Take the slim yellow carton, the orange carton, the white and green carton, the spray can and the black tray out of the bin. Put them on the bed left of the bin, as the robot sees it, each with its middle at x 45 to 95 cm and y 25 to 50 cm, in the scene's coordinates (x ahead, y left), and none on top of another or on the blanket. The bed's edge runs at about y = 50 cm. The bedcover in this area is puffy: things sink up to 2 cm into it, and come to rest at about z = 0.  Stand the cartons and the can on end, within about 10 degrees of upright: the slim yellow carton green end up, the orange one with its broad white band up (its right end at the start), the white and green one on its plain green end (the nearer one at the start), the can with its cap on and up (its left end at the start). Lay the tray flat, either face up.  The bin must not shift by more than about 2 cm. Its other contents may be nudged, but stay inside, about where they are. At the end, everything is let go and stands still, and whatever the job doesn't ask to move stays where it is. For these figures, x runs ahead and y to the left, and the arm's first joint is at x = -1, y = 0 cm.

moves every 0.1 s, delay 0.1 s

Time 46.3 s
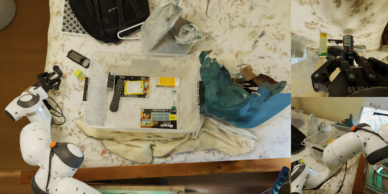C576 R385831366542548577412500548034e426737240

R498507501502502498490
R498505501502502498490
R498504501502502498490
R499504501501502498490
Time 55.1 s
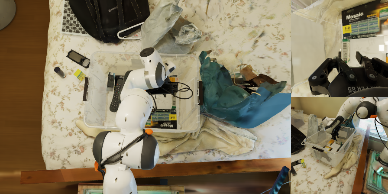C576 R538831334537586466409540504048e490709258

R499500498
hold
hold
hold
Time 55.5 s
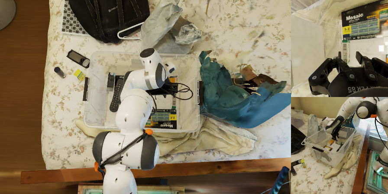C576 R538831333537586466409540504048e490708258

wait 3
R502508501
R506515501
R510524501
R515533501
R518538503
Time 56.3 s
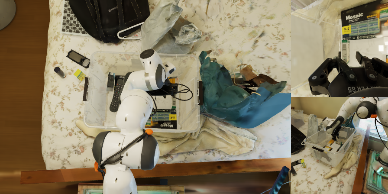C576 R538833333537587466408540503048e490709258

R520540504
R519536506
R518532509
R516527511
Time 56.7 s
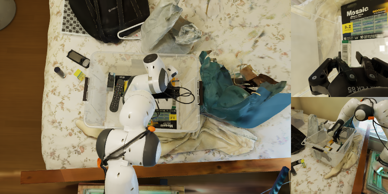C576 R542842331536587466408540504048e491713261

R514524512
R512521511
R511519511
R509515510
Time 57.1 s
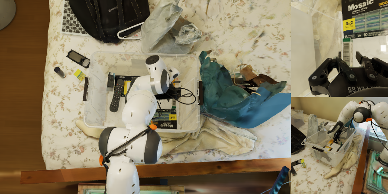C576 R544847332537587466408540504048e493717263

R508512509
R507509509
R506508508
R506507508500501499460
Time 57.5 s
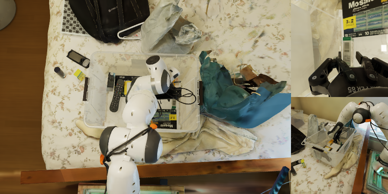C576 R545848332537587466409540504048e493719263

R505507507500501499460
R505507507500501500460
R504505505499501500465
R502503503499501500474
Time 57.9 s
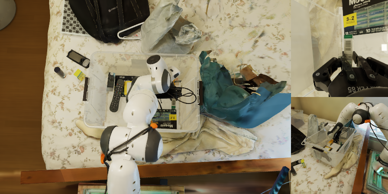C576 R546849334537587467409540504022e493720264

R501502500499500500483
R500501499499500500483
R500501498499500500483
R500501498
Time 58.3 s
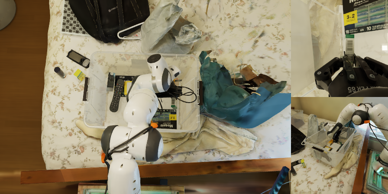C576 R547850335537587466409541505017e494721264

R500501498
R500501498
R499501498
R498495498
R497488498
R494477498
R492466498
R487451498
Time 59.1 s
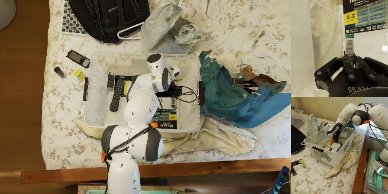C576 R547849335537586466409541505017e494721264

R483439496
R471430495503500499490
R460427493505501498490
R446429488509502496490
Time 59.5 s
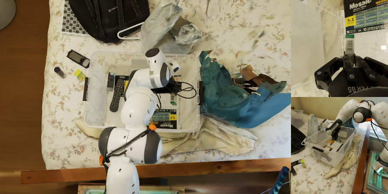C576 R543837338537587467409541505017e492715261

R436432484511503494490
R431435482513504492490
R430438482515504491490
R432440483517504491490
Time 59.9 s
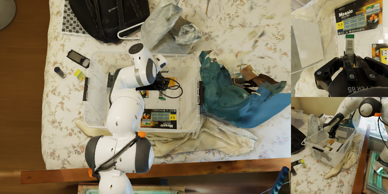C576 R525820341539588475410543511017e484702253

R435442485518504492490
R437443487519504492490
R439443488519503493490
R439444489520503493490
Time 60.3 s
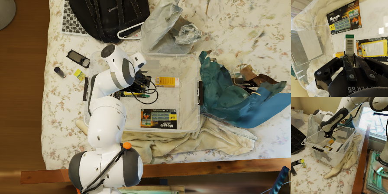C576 R504805341545588487414547521017e476692243

R439444490520503494490
R439445489520503494490
R439446489520503494490
R439447488520504494490
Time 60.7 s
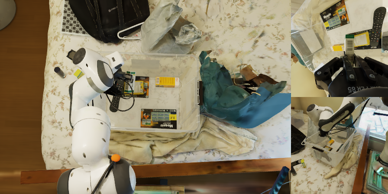C576 R484790343550587503417546531017e471685233

R438448487520504494490
R437450488520504494490
R436451490520503494490
R434454492521503495490
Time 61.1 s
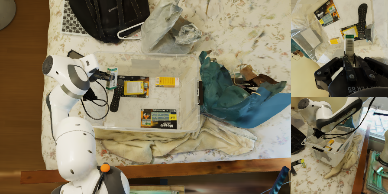C576 R463777343554583517420543541017e468682226

R433456495521503495490
R431462496522503495490
R429468498523504495490
R428483501524503495490
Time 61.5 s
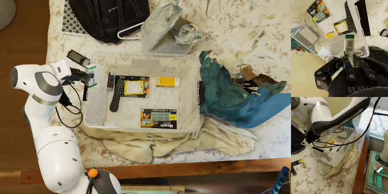C576 R441767342556577531422537550017e462682222

R427498504525503495490
R435522507526503495490
R443540508526503495490
R456556508525502495490
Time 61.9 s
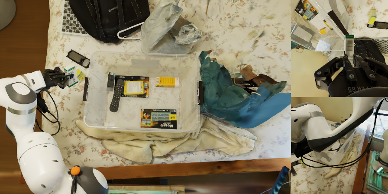C576 R420768342559566546424527559017e453686223

R465565509524501496490
R472569509523499497490
R476570510523498498490
R480569509522497498490
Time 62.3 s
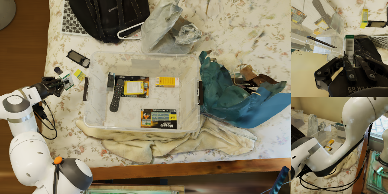C576 R410790342564553556427518565017e441697227

R481568508522497499490
R483561508520496499490
R484554507517496500490
R486543508514496500490
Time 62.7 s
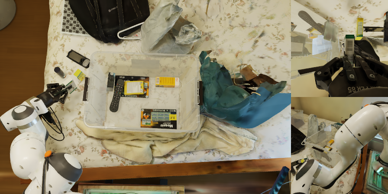C576 R407813342565540565427509568017e430711231

R487534508512496501490
R489525508509496501490
R490520507507496501490
R490516506506496501490
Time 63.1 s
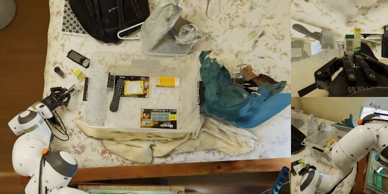C576 R406826343565534568427504568017e425723232

R491513506505496501490
R491511505504496501490
R491509505504496501490
R491508504504496502490
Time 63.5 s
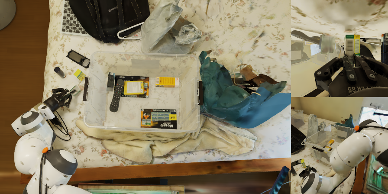C576 R406833343565533568427503568017e423729233

R492507504504496502490
R492506504503496502490
R492505504503496501490
R492504504503496501490
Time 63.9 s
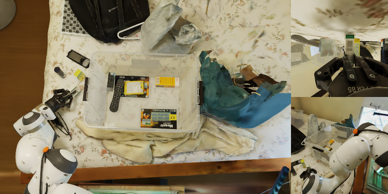C576 R406837343565533569427503568017e422732234

R493504504503497502490
R493503504503497502490
R493502503503497502490
R493502503502497502490
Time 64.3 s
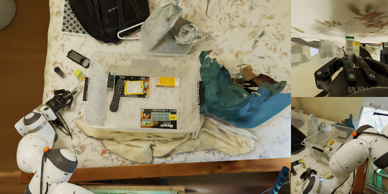C576 R406840343565532569426503568017e422735234

R494502503502497502490
R494500503502497502490
R494500502502497502490
R494500502502497502490
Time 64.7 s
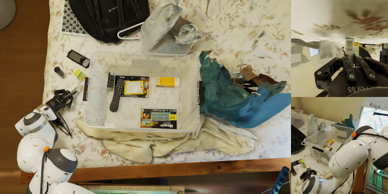C576 R405841344565532569426503568017e422736235

R495500502502497502490
R495500502502497502490
R495500501502497502490
R495500501502497501490
R495500501501497501490
